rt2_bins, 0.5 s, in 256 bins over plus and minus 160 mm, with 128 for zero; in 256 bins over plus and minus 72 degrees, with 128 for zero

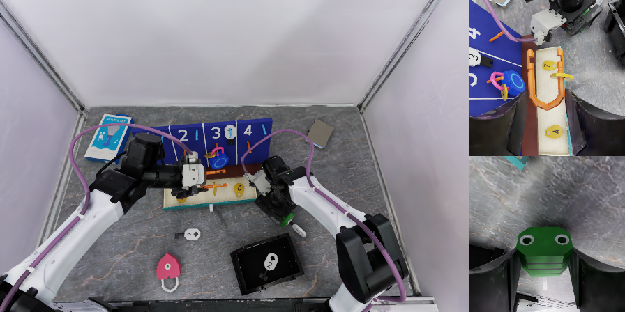R 287 -190 31, 4 5 -100, 70 -71 0, 58. L 334 46 211, 16 -87 -47, -97 -5 -24, 46. Camera 56 -23 877, 47 -2 -88, -2 -100 1

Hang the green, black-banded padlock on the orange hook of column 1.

0 170 155 162 134 105 172 206 137 130 140 114 160 166 255
